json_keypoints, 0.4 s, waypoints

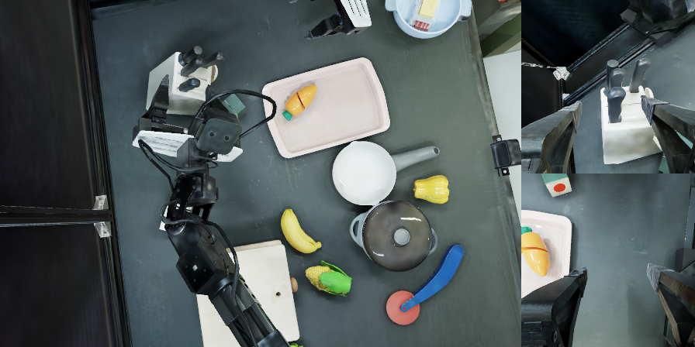R 32 -278 106, 61 8 -79, 20 -98 6, 60. L 231 -164 169, -10 -96 -27, -83 23 -50, 60. Camera 152 42 776, -2 -10 -99, -99 15 0
{"right": {"points": [-41.8, -287.1, 200.1, 23.7, -238.7, 103.4, 39.4, -316.8, 107.8]}, "left": {"points": [242.6, -49.3, 201.6, 197.4, -155.0, 149.0, 263.9, -173.3, 189.2]}}

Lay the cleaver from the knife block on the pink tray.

{"right": {"points": [-41.8, -287.0, 200.1, 23.7, -238.7, 103.3, 39.4, -316.9, 107.9]}, "left": {"points": [238.4, -48.2, 201.2, 200.9, -156.0, 153.2, 252.3, -170.1, 184.1]}}
